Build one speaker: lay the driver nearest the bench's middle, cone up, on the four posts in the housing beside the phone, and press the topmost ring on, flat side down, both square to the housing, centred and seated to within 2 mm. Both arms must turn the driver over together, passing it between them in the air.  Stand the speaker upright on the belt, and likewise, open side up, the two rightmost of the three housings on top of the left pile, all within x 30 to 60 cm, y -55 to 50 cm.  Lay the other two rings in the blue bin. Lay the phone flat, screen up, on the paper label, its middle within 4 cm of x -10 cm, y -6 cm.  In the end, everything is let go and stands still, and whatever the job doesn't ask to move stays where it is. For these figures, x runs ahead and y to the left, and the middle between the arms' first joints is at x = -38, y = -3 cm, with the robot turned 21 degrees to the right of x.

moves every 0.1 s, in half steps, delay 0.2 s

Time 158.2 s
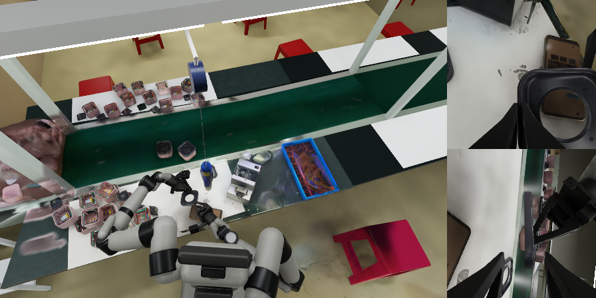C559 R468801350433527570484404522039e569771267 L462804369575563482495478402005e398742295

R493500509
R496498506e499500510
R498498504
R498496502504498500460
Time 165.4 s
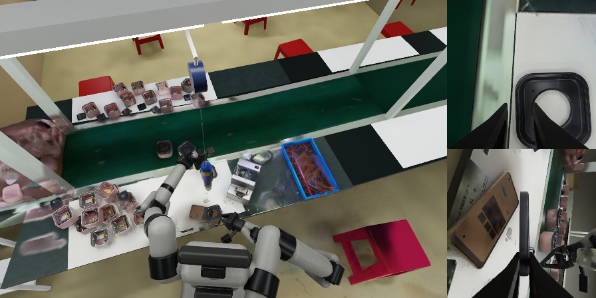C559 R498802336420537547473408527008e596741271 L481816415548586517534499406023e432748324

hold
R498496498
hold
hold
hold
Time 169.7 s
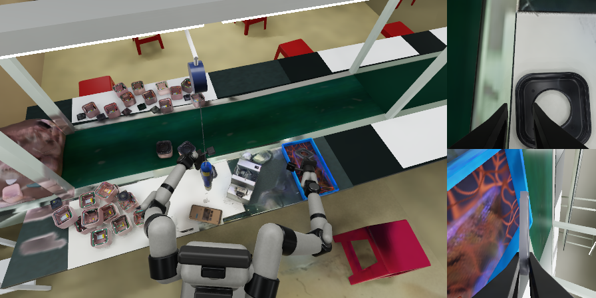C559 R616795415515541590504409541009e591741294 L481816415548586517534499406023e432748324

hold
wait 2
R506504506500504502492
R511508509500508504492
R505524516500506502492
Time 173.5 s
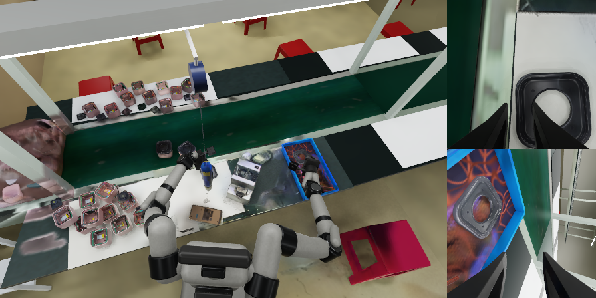C559 R618788411519541589508409540036e596736289 L481816415548586517534499406023e432748324

L498510502
L494522502500498500500
L490530505
L500516506
L502516504
L502518504
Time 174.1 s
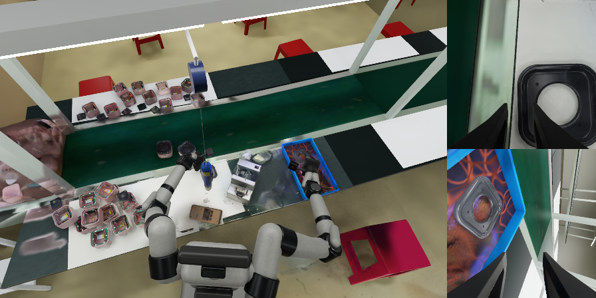C559 R618788411519541589508409540036e596736289 L479820415546587517535499406023e433748324

L500514502
L502510500
L502508504
L500510504
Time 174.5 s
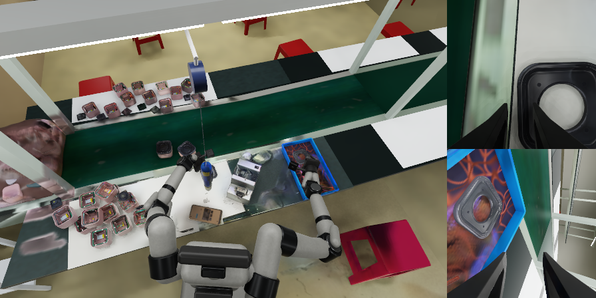C559 R618788411519541589508409540036e596736289 L479823415546587517535499406023e435749325

L500510502
L500508500
L498506500
L498506498
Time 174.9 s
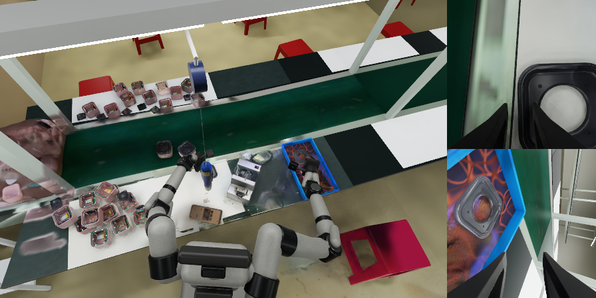C559 R618788411519541589508409540036e596736289 L479824416547587517535499406023e436749325

L498506498
L498506498500498500476
L498506498500498500476
L498506496498498500488
L500506496498500500495
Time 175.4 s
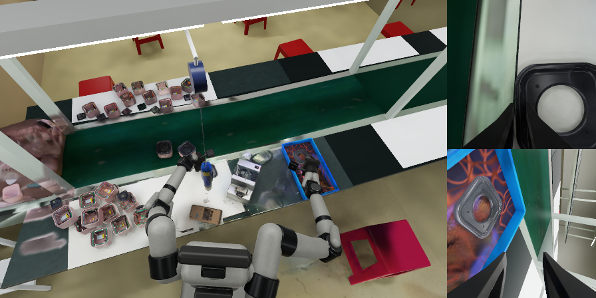C559 R618788411519541589508409540036e596736289 L480823416547586518535500406008e436749325

L500506496498500500495
L496506496498500500495
L498494496
L498482496
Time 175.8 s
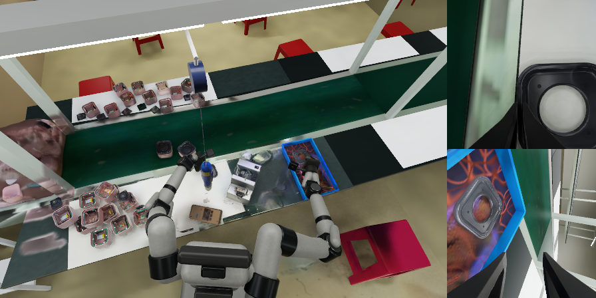C559 R618788411519541589508409540036e596736289 L480823416547586518536500407005e435749325

L500468500
L504458504
L510460503
L508472501
L506480504
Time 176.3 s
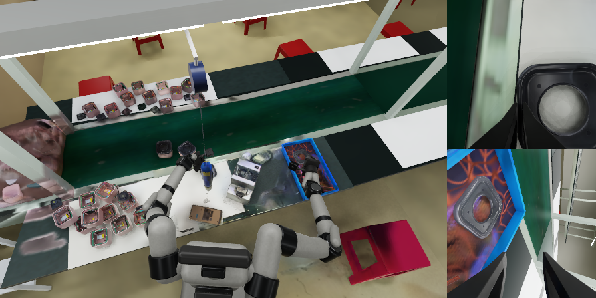C559 R618788411519541589508409540036e596736289 L478821415546587518537500407005e434749324

L508484503
L510484503
L510484503
L510484505
L506486506
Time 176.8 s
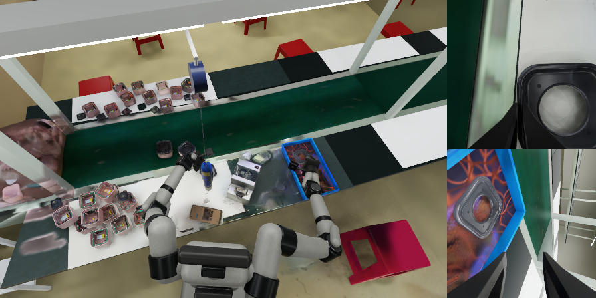C559 R618788411519541589508409540036e596736289 L478820415546587518537500407005e433749324

L504492504
L504498500
hold
hold
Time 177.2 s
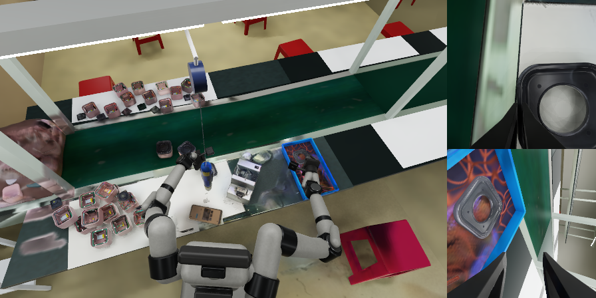C559 R618788411519541589508409540036e596736289 L479818416547586518536500407005e432748324

L494498494500502498495e490500495
L476496476497508492495e467502482
L451494449495516486495e433504462
L427494421493522482495e410500442
L415488395491528481495e397490429
L418472379491536483495e395474425
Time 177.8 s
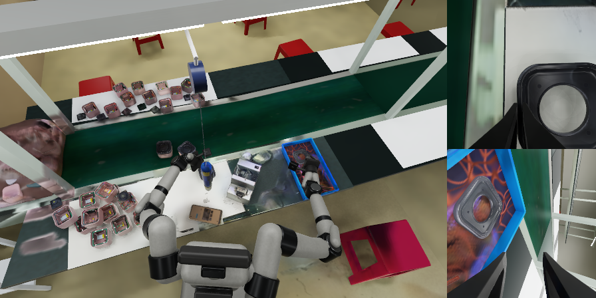C559 R618788411519541589508409540036e596736289 L476814409555583511527496404005e424748320

L433462370491540485495e407462428
L447462373489538487495e422458437
L461470394489530491495e443460450
L473482432494518496495e466472468
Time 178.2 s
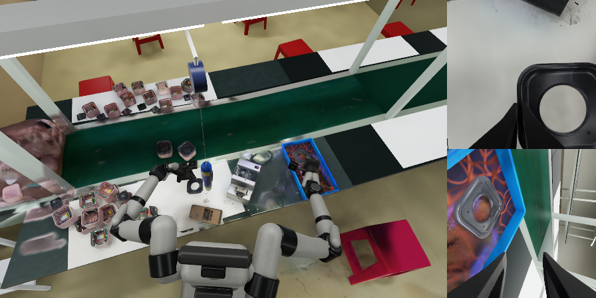C559 R618788411519541589508409540036e596736289 L465807385567574489499487401005e406743307

L486494473500508500495e485488485
L496498496
hold
hold
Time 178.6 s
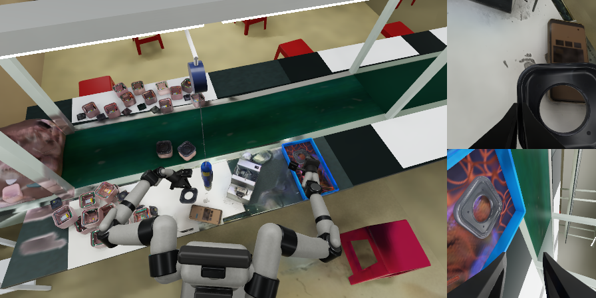C559 R618788411519541589508409540036e596736289 L460804373566572479488482402005e399738301

hold
R496500498500498498500
R490500495500496496500
R487502493
R491502491502498494500
R495502490502498494500
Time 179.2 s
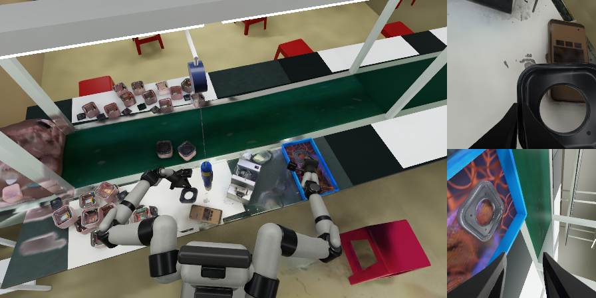C559 R616789411518542589507409541036e596736289 L460804373567572479487483402005e399738301

R493500492
R500498496
R502496498
R502496500
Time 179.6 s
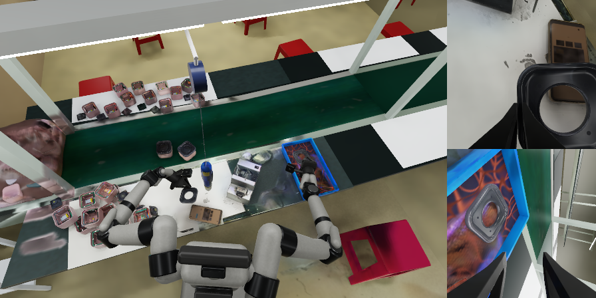C559 R614790409518541589505409541036e596735288 L460804373567572479487483402005e399738301

R502496500
R502496500
R502496498
hold
hold
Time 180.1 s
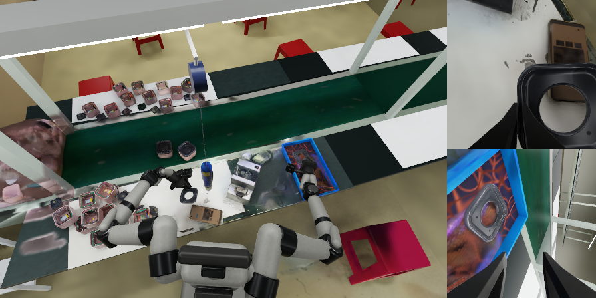C559 R614790409518541589505409541036e596735288 L460804373567571479487483402005e399738301

hold
hold
R492508495498496496500e500500498
R466528478495490488500e503500488
R431554453490480477500e506498476
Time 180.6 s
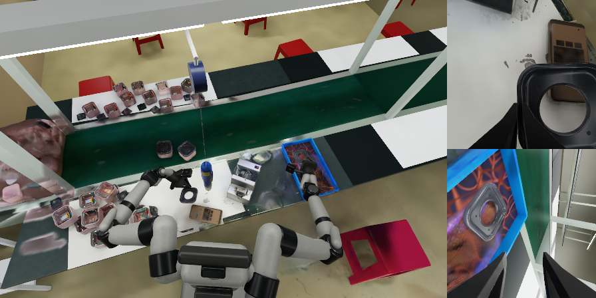C559 R614790409518541590504409541036e596735287 L460804373567571479487483402005e399738301

R393576421488470471500e510498465
R367582395488464469500e511494457
R347572370492460472500e513488453
R332550353499456480500e513482453
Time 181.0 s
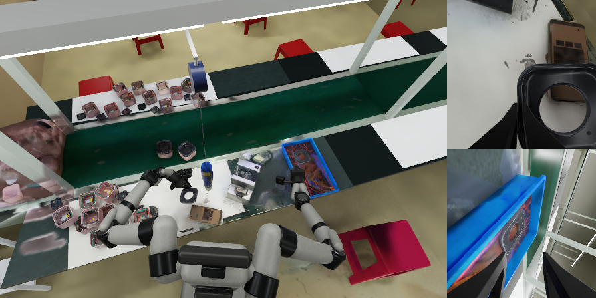C559 R597801398511543590481412545036e598734282 L460804373567571479487483402005e399738301

R331524343503458488500e511478455
R344494348506464496500e509474459
R363466365508472503500e508474465
R393450391509480507500e506474474
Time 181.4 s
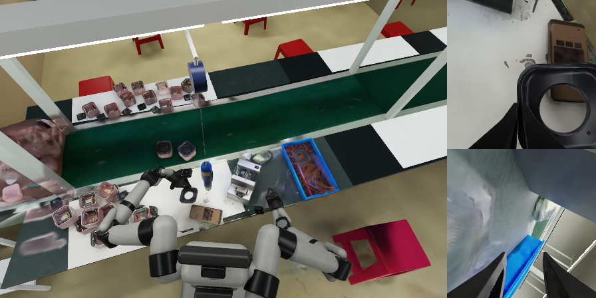C559 R562809368489543590459416535036e600732273 L460804373567571479487483402005e399738301

R425452421509488507500e505478482
R459468455504494506500e503486490
R487488485e502494496
R500496500
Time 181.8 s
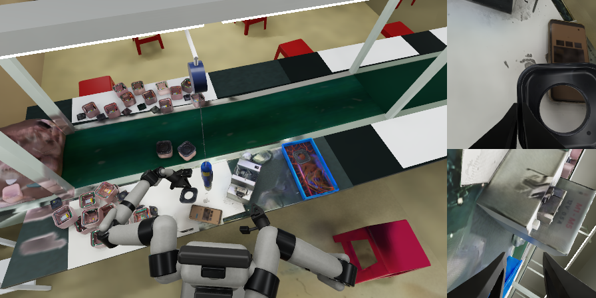C559 R541801348475537589459412525036e601727268 L460804373567571479487483402005e399738301

R504498506
R504498506
R504498506
R502498504
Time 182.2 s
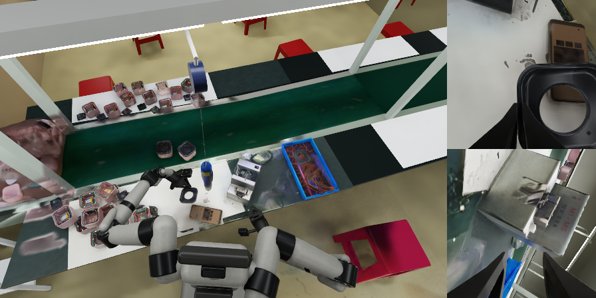C559 R540800346475537589460412525036e601727268 L460804373567571479487483402005e399738301

hold
R492502501e498506500
R466510500498496506500e492526499
R428522499495492512500e484552495
R390526499491488519500e472576496
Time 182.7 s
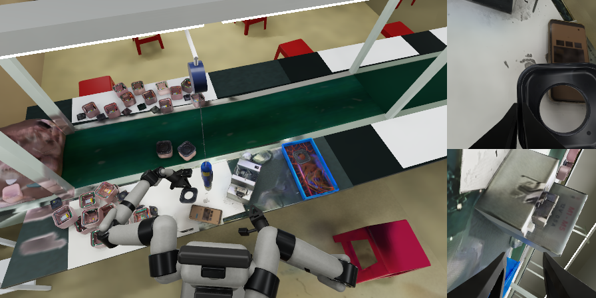C559 R538800347474536590460411524036e600730268 L460804373567571479487483402005e399738301

R357522495489484523500e460592499
R336510499491482523500e448598503
R323496498495480522500e436600508
R324480500497478520500e431592513
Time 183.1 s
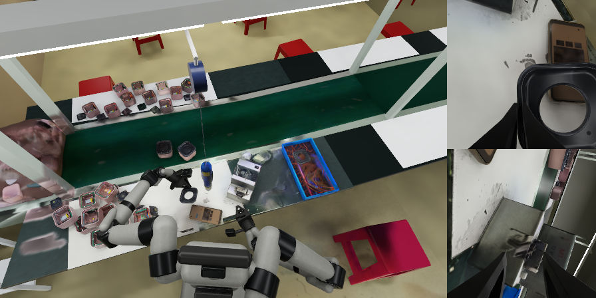C559 R518804346463536585468409525036e595742267 L460804373567571479487483402005e399738301

R336466501501478516500e431578517
R356460500503480514500e435564518
R388466497503484510500e447548516
R430478499500490506500e465528510
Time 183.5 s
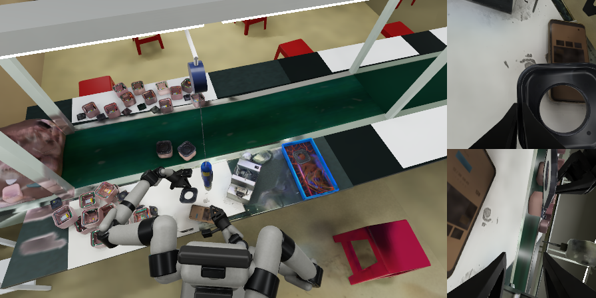C559 R485800346447531579476405521036e583758269 L460804373567571479487483402005e399738301

R468490498500494502500e484512505
R488500497
R494504496
R496506496
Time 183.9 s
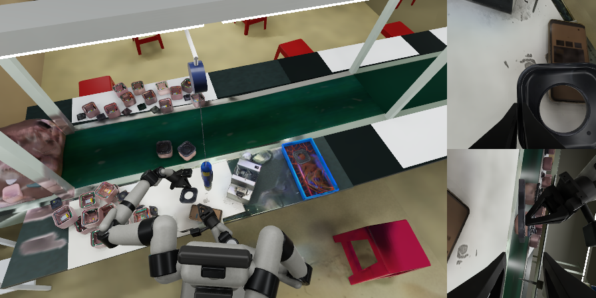C559 R474796346441527576480404518036e576764271 L460804373567571479487483402005e399738301

R496506496
R496506496
R498504498
hold
hold
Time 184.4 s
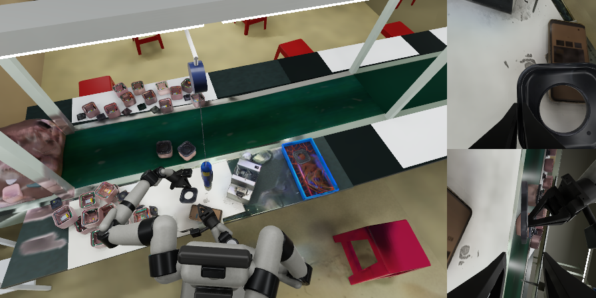C559 R473797346441528576479404519036e576764271 L460804373567571479487483402005e399739301

Le505528488
Le515554477
L504506494e522568472
L505512488e530572472
L500506494e536574472
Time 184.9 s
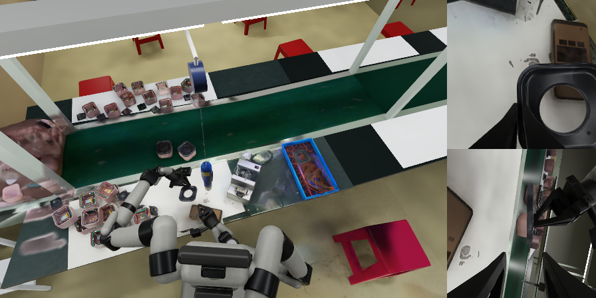C559 R473797346441528575478404519036e576764271 L460803374567572480486485402005e401745298

L494496502e531556478
L494500498
L490502497
L488500501
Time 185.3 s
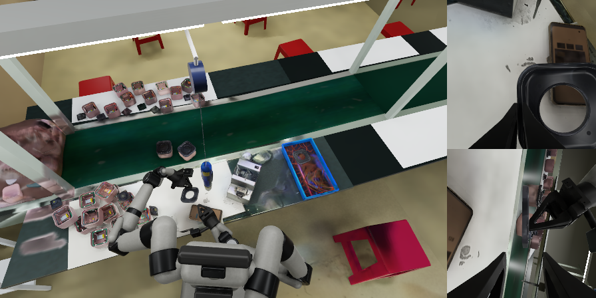C559 R473797346441528575478404519036e576764271 L462804373567571479486485402005e405752296

L494498500
hold
hold
hold
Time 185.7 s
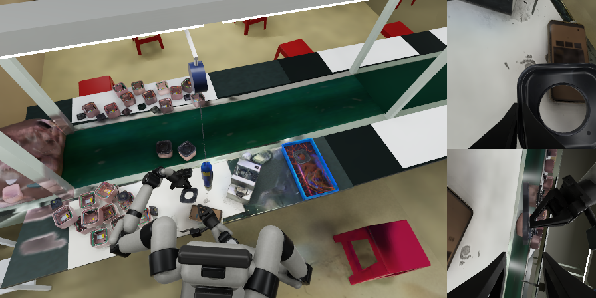C559 R473797346441528575478404519036e576764271 L461804373567571479486484402005e405754295

hold
hold
hold
hold
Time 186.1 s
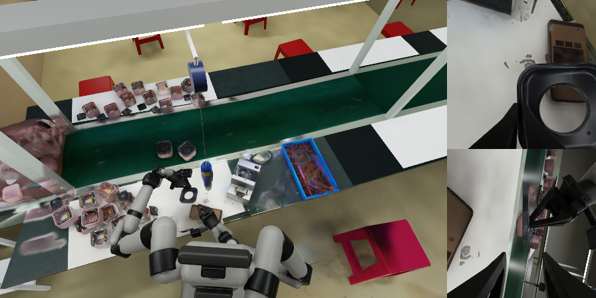C559 R473797346441528575478404519036e576764271 L460804373567571479487484402005e406755294

R485504515
R474510528
R478504528
R486500529
R486504527
R484506527
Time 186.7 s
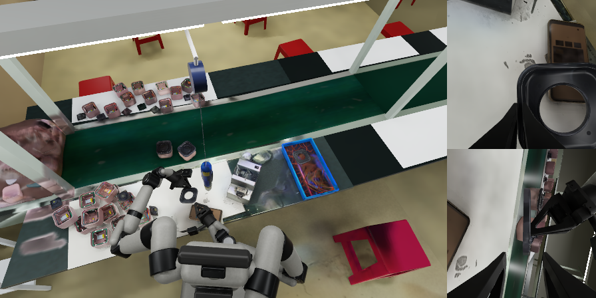C559 R469799349440529575478404519036e572767273 L460804373567571479487484402005e406755294

R489498521
R493500516
R495502516
R495502518
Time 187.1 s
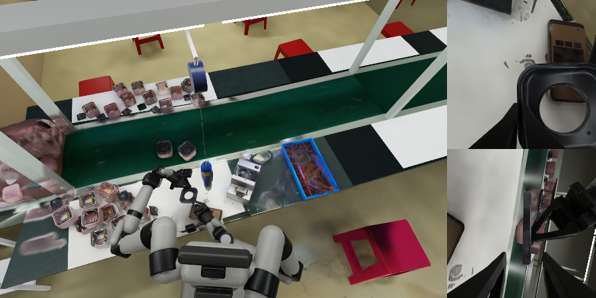C559 R466800352440529575478404519036e569769275 L460804373567571479487484402005e406755294

R493500516
R493502516
R493502516
R497500514
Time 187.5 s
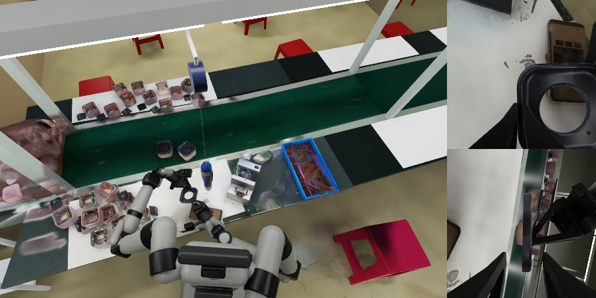C559 R465801354440529575478404519036e567770276 L460804373567571479487484402005e406755294

R501498510
R502498506
R502498506500502500464
R502498506500502500464
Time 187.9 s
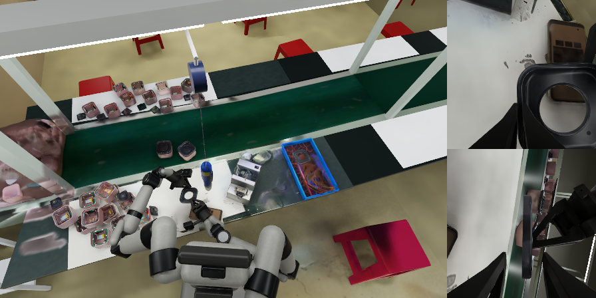C559 R464801355440528575478404519036e566770276 L460804373567571479487484402005e406755294

R502498506500502500478
R504498504500502500492
R504500504500502500492
R502500504500502500492
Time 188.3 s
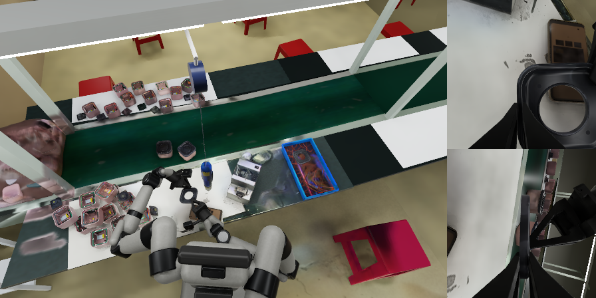C559 R464801355440529575478404519008e566770276 L460804373567572479487484402005e406755294

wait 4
L502502500498500500520
L502500500500500500520
L500500500500500500516
R495500492
R498500494
R498500494
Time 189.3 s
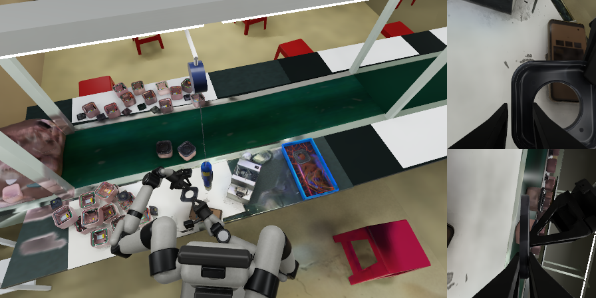C559 R465801357441529576478404519008e566770276 L460804373567571479487484402023e406755294

R498500494
L494490504
L490478507
L488474505e477462512
L485470509e471450514
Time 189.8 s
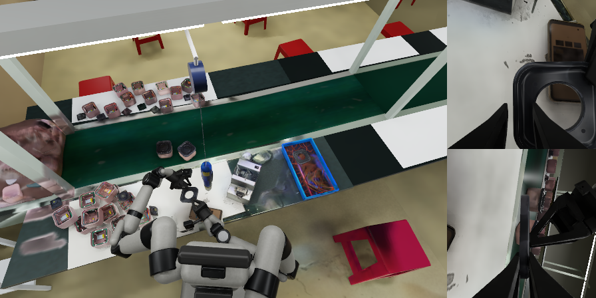C559 R464801356441529575478404519008e566770276 L460804373567571479487483402023e405754294

R507500491498496502492 L485478511
R517502485496492502492 L486490507500496500500
R525504480494490502492 L492494503e484470507
R525502480496490504492 L490492505e483462509
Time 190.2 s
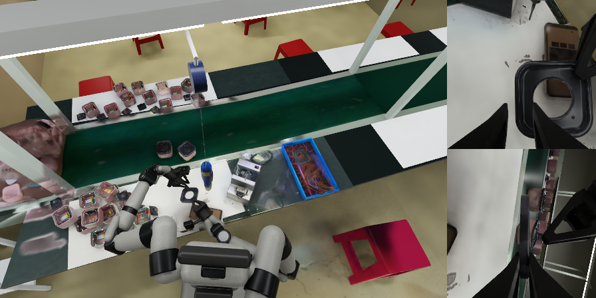C559 R465801355440530574478405520008e567770276 L458798374567571478486483402023e402748296

R525498484496492504492 L486492505
R527500484496492504492 L489488511
R525498484496492504492 L491488509502496500500
R521500491498494502492 L492492505e488474505
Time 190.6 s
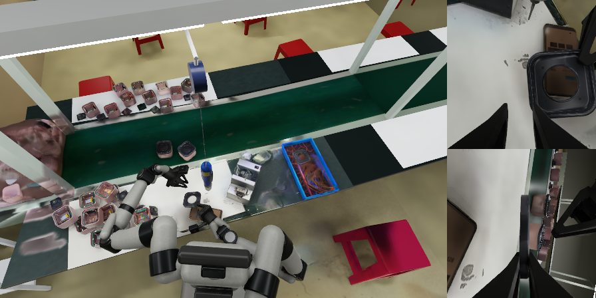C559 R470802350434531569480405524008e574766275 L457797374567571478488482402023e399743297

R521496491498494502492 L490494507e486470505
R523494490498492502492 L488496507502496500500
R529494488496492502492 L485498509502492500500
R529496488496494502492 L486500505502494500500
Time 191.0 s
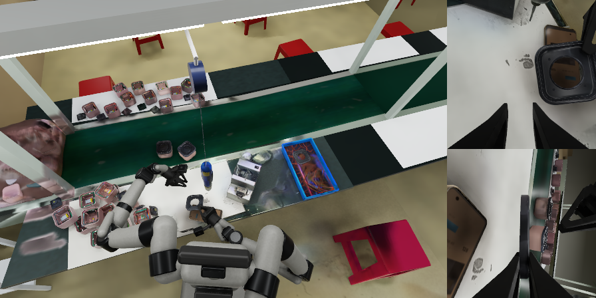C559 R473803347432532565480405526008e578762274 L455796375568570480489482402023e398740298

R529496488498494502492 L486500507502494500500
R527496488498492504492 L488500505502492498500
R529496488496492504492 L488500505502492498500e492482499
R524494492498494502492 L488502503e492482501
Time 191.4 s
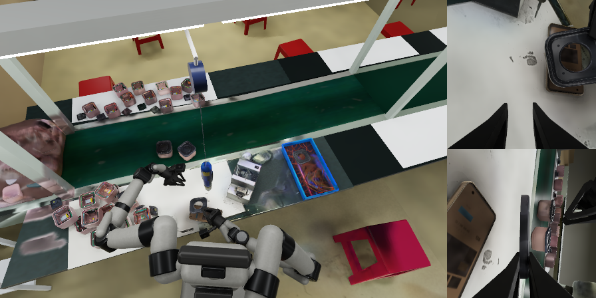C559 R478803344428533561480406528008e583758274 L453795376569570483493483402023e397739297

R524492492498494500492 L488502503500496500500
R526490494498494502492 L486498507502494500500
R532492494498494502492 L486498507502492498500
R532494494496494500492 L486498507502492498500
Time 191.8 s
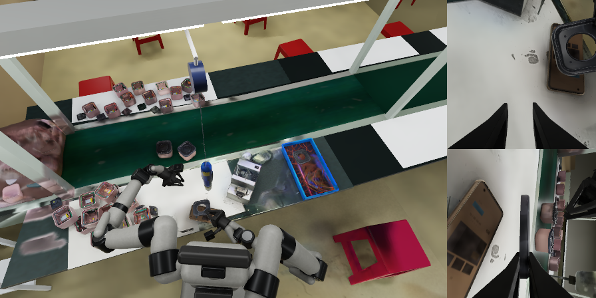C559 R483803341425534557480407530008e588753274 L452796376570570485496483402023e396737297

R530492492496494502492 L486500505502494500500
R530490494498496502492 L486502503502494500500
R530492492498496502492 L486498507502494500500
R526492492498494502492 L488500505502494498500
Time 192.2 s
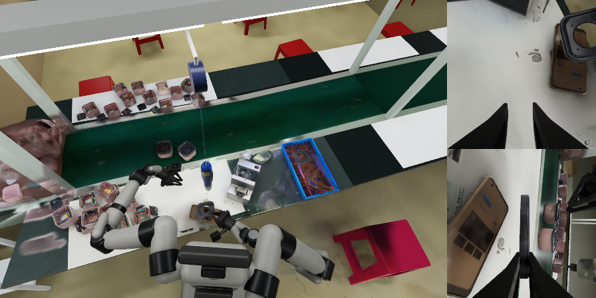C559 R489802339423536553480408533008e592747274 L449796377571569488500483401023e395736296

R528492496498496500492 L488500505502494498500
R530490496498496500492 L486502505502492500500
R530490496496496500492 L484502505502492500500
R532492498496496500492 L484502505502492500500
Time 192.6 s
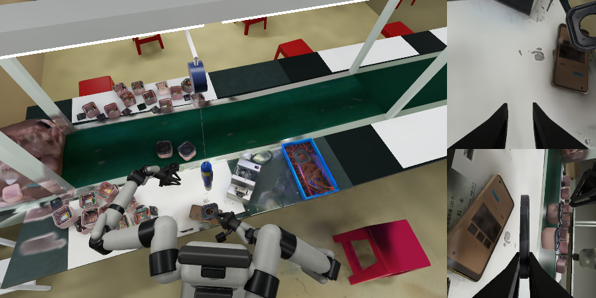C559 R495802337422537550479409535008e595741274 L447796377572569492504484401023e394736295

R530490498498496500492 L486502503502492498500
R530490496498496500492 L486502503502492498500
R530490496498496500492 L486502503502494500500
R528490496498496500492 L488500505502494500500
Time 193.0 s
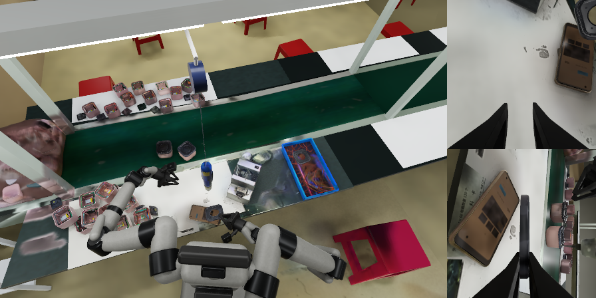C559 R500801335421539547478410538008e598735274 L444796378573568496509484402023e394735293

R528490498498496500492 L488500505502494500500
R528492498496498500492 L486500505502494498500
R530492498496498498492 L486500503502492498500
R530492496 L484502505502492500500
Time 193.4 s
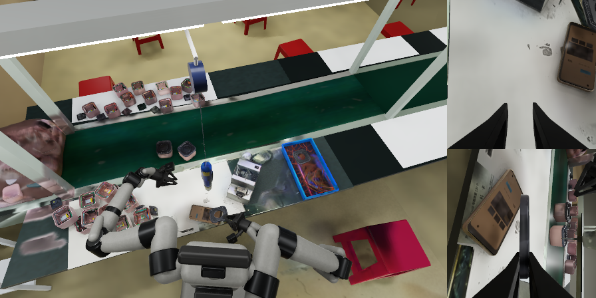C559 R506801334421541544477412541008e600729274 L443796378573568498512485402023e393734292

R530490498498496498492 L484502503502492500500
R530492498496496498492 L486500503502492500500
R534494500496498498492 L484502503502494500500
R530496498 L490500503502496500500
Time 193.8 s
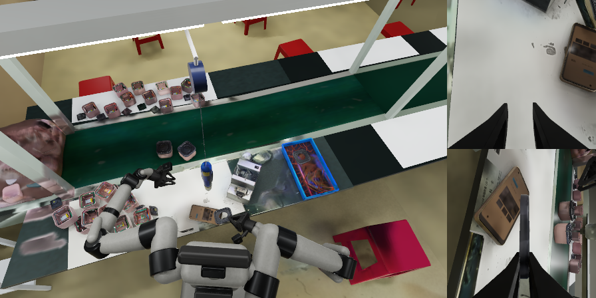C559 R511800333420544541475414543008e601724274 L440796379574568503517485403023e392734291

R532498498496498498492 L488500503502494498540
R532498498496498496492 L484500503502492500540
R534498502496500496492 L484500503502492500540
R534498500496500496492 L486502503502492500533
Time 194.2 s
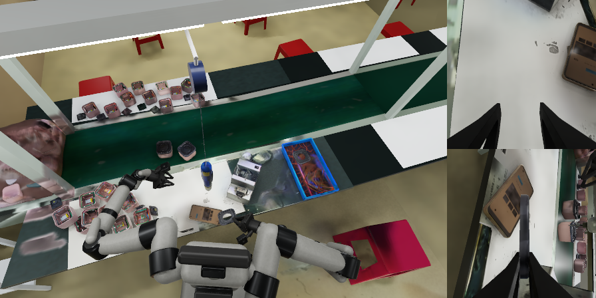C559 R517800331421546539473415546008e602719274 L438797379574567506521485403056e391733290

R536498500496500498492 L486500503502494500522
R536496500496500498492 L488500501502494500509
R534498500496500496492 L486498503504492500500
R530496500 L488498503504494500500
